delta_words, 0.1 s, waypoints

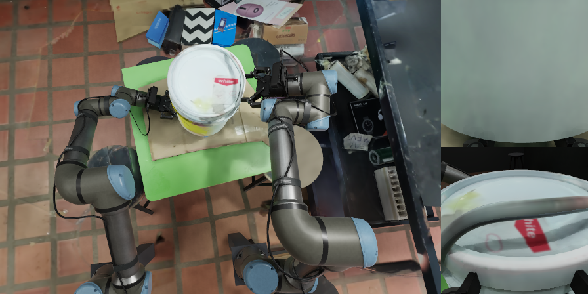R 119 881 404, -90 43 12, 13 -1 99, 87. L -121 1191 433, 96 24 -14, -14 -2 -99, 61. Camera 1227, 5 98 20, 100 -5 0

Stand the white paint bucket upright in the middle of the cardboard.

R right 9 down 13 near 1 tipaway 0 close 1 L right 1 up 5 away 2 tipaway 1 tipleft 1 open 1
